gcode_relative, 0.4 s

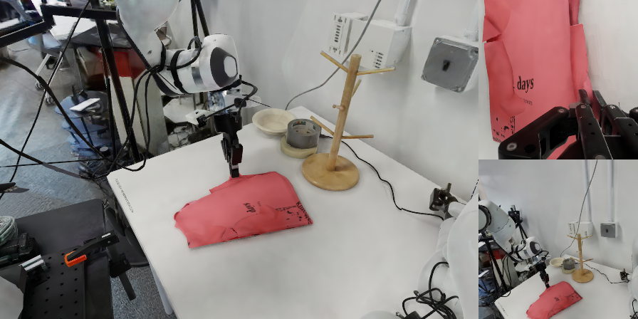R 543 214 49, -5 -42 -90, 6 90 -43, 9. Camera 306 -406 602, 30 74 -61, 93 -38 0

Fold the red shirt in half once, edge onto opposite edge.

G91 G1 X-0.2 Y0.2 Z-0.5 A0.0 B0.0 C0.0 S0.3
